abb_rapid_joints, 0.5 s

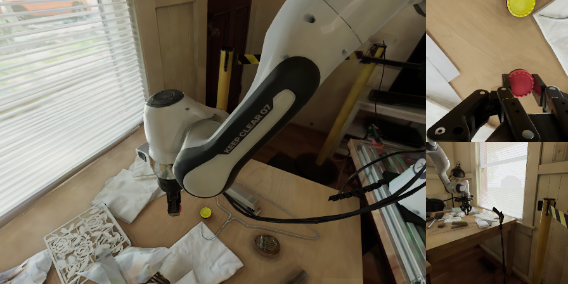R joints 25 48 -10 -98 12 147 -14, 641 180 57, 2 1 -100, -40 92 0, 31. Camera 471 481 580, 18 -75 -64, -97 -26 4
MoveAbsJ [24.8,48.4,-9.9,-98.2,12.1,147.2,-14.3], vmax, fine, tool0;
g_MoveTo 30.7;

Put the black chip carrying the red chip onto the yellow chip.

MoveAbsJ [22.9,41.1,-7.7,-112.7,9.8,154.7,-25.3], vmax, fine, tool0;
g_MoveTo 0.2;
